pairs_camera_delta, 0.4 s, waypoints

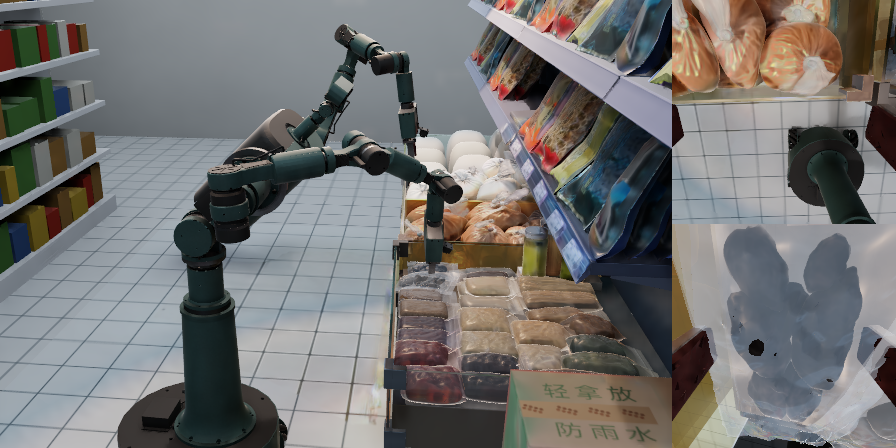R 265 120 1958, 1 85 53, -7 53 -85, 67. L 227 -203 2080, 14 94 31, -15 33 -93, 86. Base. Camera 812, 0 -94 -34

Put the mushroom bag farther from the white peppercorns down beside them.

R: position x=+0 y=+4 z=+2 rotation rx=-0.1 ry=-0.2 rz=-0.1 grip=-1 | L: position x=+1 y=+1 z=+0 | base forward=+0 left=+0 turn_left=+0.1
